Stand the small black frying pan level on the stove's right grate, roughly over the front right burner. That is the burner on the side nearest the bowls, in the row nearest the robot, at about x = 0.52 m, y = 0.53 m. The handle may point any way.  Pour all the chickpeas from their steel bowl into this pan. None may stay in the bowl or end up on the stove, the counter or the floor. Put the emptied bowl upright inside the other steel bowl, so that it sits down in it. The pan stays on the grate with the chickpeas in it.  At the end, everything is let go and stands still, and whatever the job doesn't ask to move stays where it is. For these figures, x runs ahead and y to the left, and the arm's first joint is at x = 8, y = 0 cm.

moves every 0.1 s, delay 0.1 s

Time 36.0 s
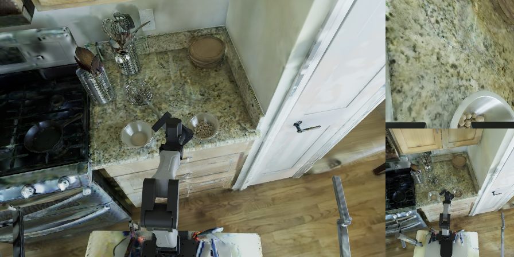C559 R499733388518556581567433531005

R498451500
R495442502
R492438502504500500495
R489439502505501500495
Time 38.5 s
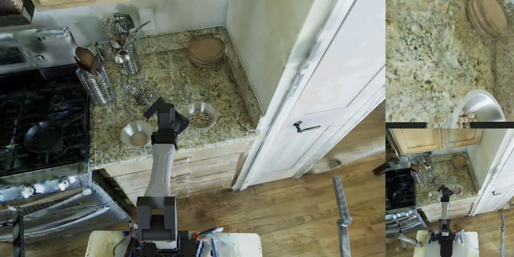C559 R495710387519555582568433530005

R500504501
R500504501
R500503500
hold
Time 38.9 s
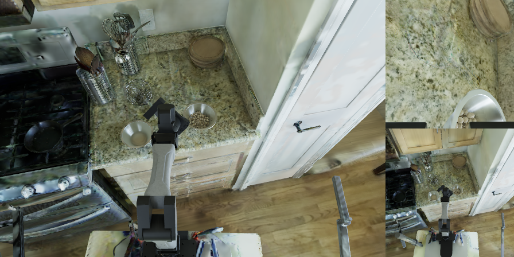C559 R495711387519555581568433530005

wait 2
R493500498500498500495
R487500496500496500495
R473499492500492500495
R461496488501489500495
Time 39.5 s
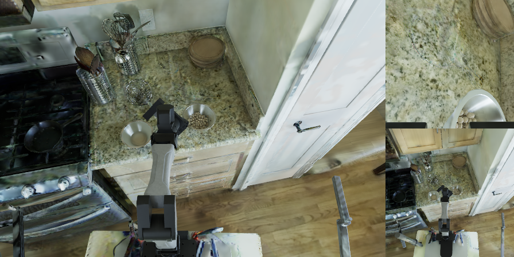C559 R493712387517557581567433532005

R461489487503489500495
R460481486505489500495
R461475485507489500495
R459476484507488500495
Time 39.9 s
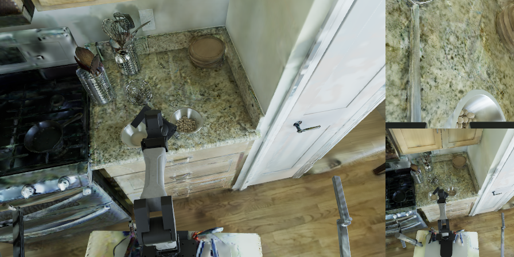C559 R480716384508559580563434542005

R469479487506491500495
R470481488506491500495
R469482487506491499495
R462482484506489499495
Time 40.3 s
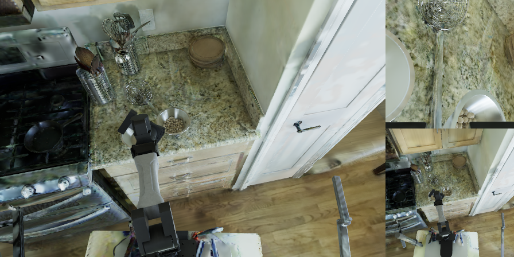C559 R468714380499558582558434548005

R469480487506491499495
R471478488506492500495
R472479488506492500495
R466479486506491499495
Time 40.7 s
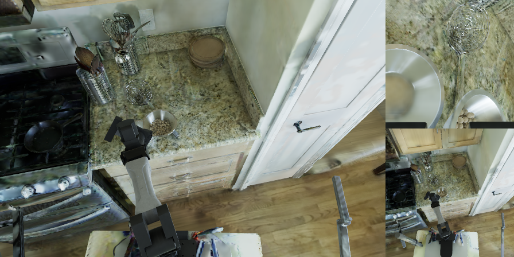C559 R455714377489557581551433554005

R472481487506492499495
R472481487506492500495
R473480488506492500495
R467479487507490500495
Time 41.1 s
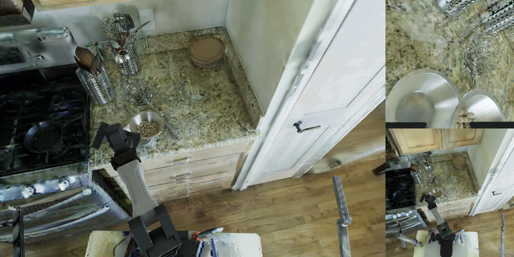C559 R443714373480557580545433559005

R472479489507492500495
R471479490507491500495
R470479491507491500495
R465479490507490500495
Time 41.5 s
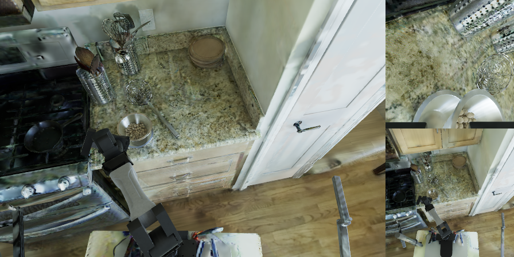C559 R432713369471556578538432563005

R470479493506491500495
R469479495506491500495
R466479497506491500495
R458478497506489500495
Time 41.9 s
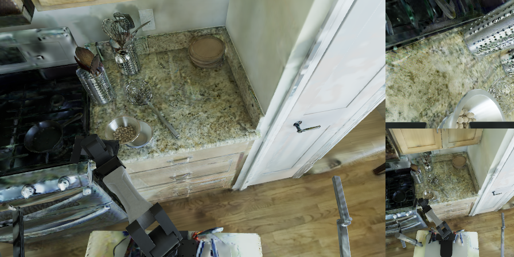C559 R422713365464555575532432566005

R464478498506490501495
R464477498505491502495
R462477498504491504495
R454477496503489505495
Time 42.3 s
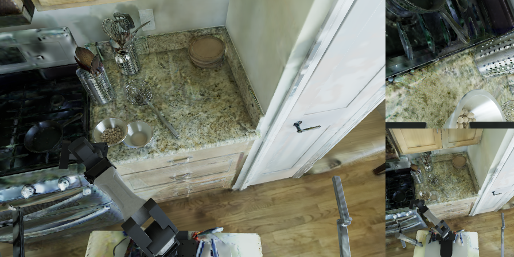C559 R411712362457555572525431568005

R461480495503490504495
R460481494501490506495
R459481495499490507495
R452479494498489509495
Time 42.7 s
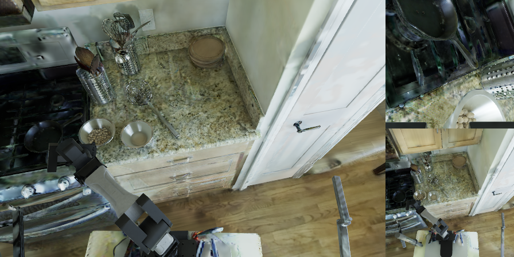C559 R400711360450554568520431570005

R460481493498491508495
R459483490496491509495
R458485489494492509495
R452484489492491511495
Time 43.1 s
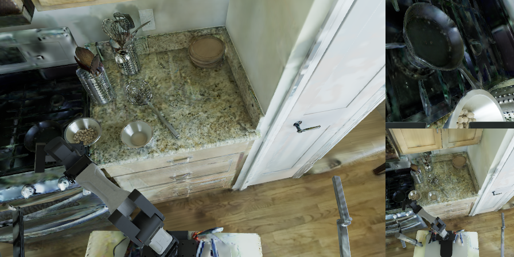C559 R387708359441552562519434573005

R462486489493492509495
R462488487491492509495
R461489487490492509495
R454489487488492511495
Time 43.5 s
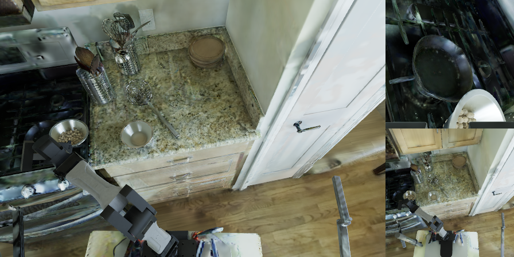C559 R375707357433550555520440578005

R464490486490493509495
R464491484489492509495
R462490485488492510495
R454488486487491512495
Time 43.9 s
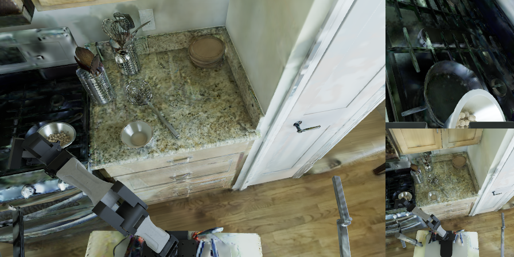C559 R363706355426548547520449584005

R465489487490492509495
R465490484489492509495
R462488484488491510495
R457486485488491511495
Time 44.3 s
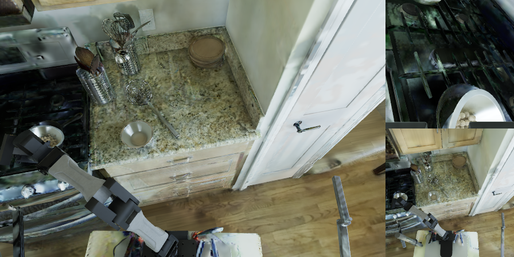C559 R352706354419545539520459589005

R454487484487490512495
R454489482485490513495
R465490484488491510495
R477489489486493511495
